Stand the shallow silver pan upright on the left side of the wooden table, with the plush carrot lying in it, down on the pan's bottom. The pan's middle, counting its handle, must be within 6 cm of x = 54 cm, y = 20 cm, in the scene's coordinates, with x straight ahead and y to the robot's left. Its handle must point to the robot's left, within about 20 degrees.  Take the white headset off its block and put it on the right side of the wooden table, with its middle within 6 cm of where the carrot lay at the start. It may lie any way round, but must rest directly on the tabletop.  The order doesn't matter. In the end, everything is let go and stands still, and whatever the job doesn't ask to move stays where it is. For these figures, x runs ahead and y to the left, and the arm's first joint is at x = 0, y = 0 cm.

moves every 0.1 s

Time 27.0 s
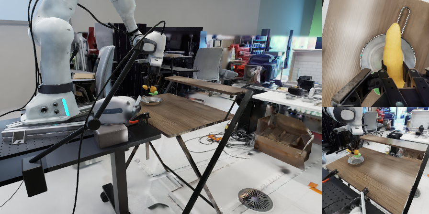C517 R483572568483597514563500577027e429429502

R498500498
hold
hold
hold
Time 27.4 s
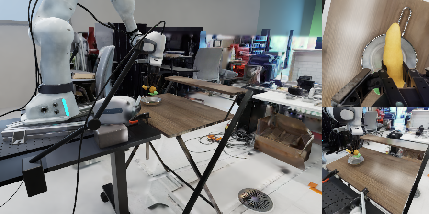C517 R483572567482597514563500577027e429429502

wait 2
R500512501
R501523502
R501533502
R503542504
R506544505
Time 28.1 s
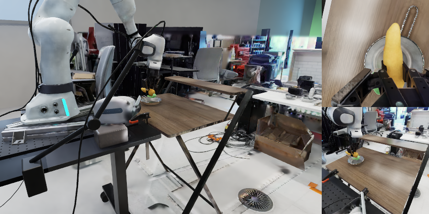C517 R481577566481597513563502577027e430431503

R508542506
R510534507
R511527509
R512519510
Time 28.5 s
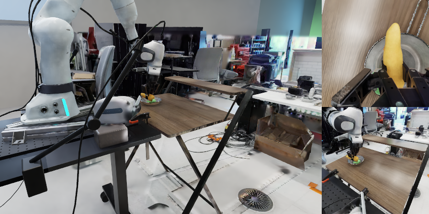C517 R480585565481597512563503577027e433435506

R511514510
R511511510
R510510509
R510510508
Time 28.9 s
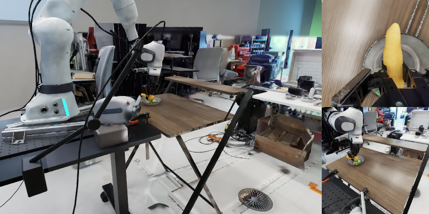C517 R481586566481597513563502577027e434436507

R510511508
R509510507
R506508505
R503505503500500500524
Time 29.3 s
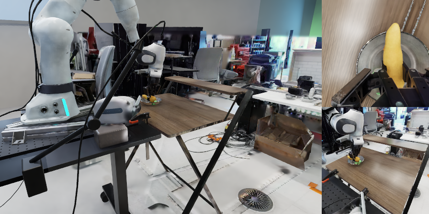C517 R483588567482597514563500577027e435438508

R501501502500500500524
R500499501500500500524
R499497500500500500518
R499497499500500500509
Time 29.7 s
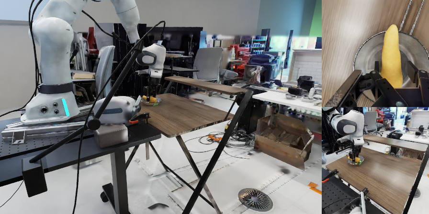C517 R483589568482597514563500577051e436439508

R498498498
R498498498
R498498498
R498498498
R498498498
R498498498
R498498498
R498498498
R498498498
R498498498
R499498498
R499498499
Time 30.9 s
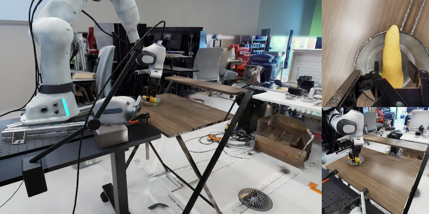C517 R483588568482597514563500577052e436438508

hold
hold
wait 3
R500487500
R500473500
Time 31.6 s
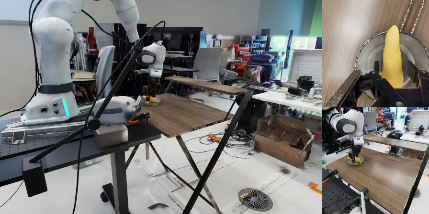C517 R483587568483597515563500577052e435437507

R499449494
R496429488498498501500
R491419468496497502509
R486417451494495502509
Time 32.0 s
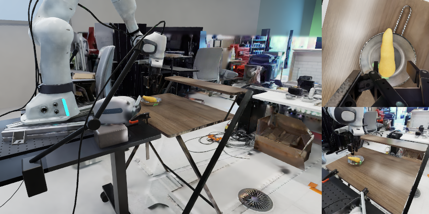C517 R484570566482597515561499579058e429428500

R480431431493494502519
R476445418492493503511
R474458409491492503521
R474466406492491503512
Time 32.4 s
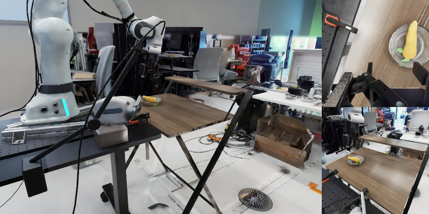C517 R479554544479597507555506583077e417416485

R475468405492490503514
R476468406493490504506
R477467407493490504500
R478466409494490504500
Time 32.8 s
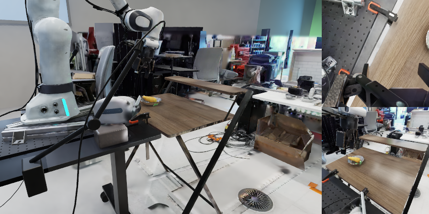C517 R473546517474596498547514587086e407411470

R479469408494490503500
R479472408494490503500
R479479407494490502500
R479483407495491503500
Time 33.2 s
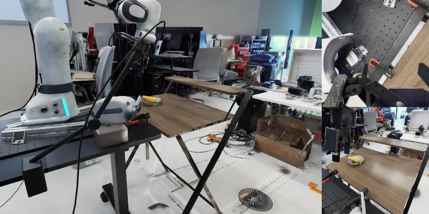C517 R467540494471595491538520590086e397409459

R479489406495492503500
R480492406495492503500
R483495412495493502500
R484497419496493502500
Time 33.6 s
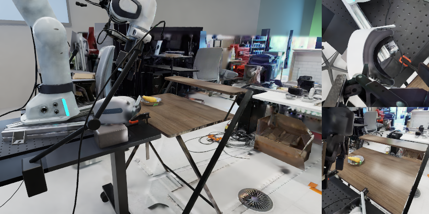C517 R460539464468593484529526592086e385410450

R488497435496495501500
R492497447497496501500
R497496466497497501500
R500495478497498500500
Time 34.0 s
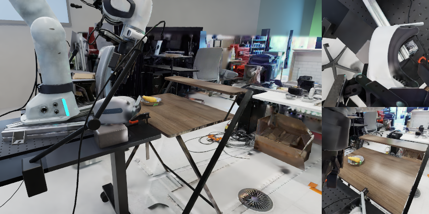C517 R457540451467593482525527593086e380411448

R503494486497499500500
R504494489497499500500
R504494489497500500500
R504494489497500500500
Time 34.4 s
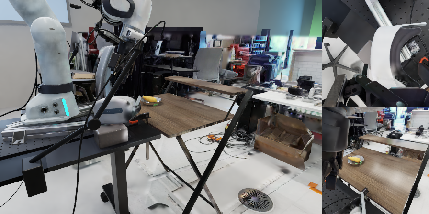C517 R457539450467593481524527593086e379411448

R505494490
R505495493
R504496496
R503498498
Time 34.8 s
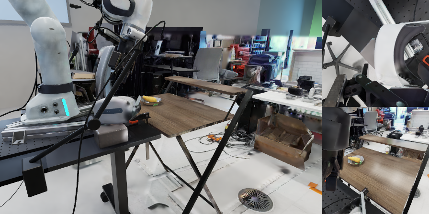C517 R458538448468592480524529593086e379411447

R502499499
hold
hold
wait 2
R496511500498502499500
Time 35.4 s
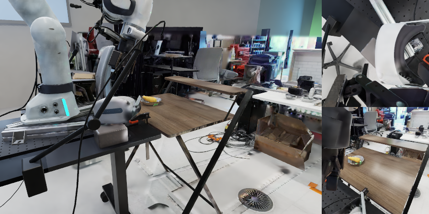C517 R458538448468592480525529592086e379411447

R492521499497504498500
R489529498497504498500
R489534499498504497500
R490534499499503497500
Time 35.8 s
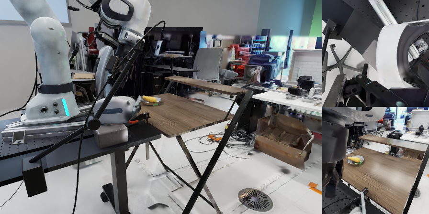C517 R455543447467592478529532590086e381411448

R492531499500502497500
R493529498
R494528498
R494528498
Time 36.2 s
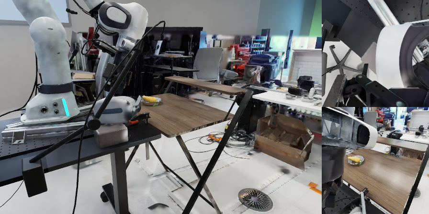C517 R453550445468592477530533589086e384410450

R494528498
R493528498
R493528498
R494525499
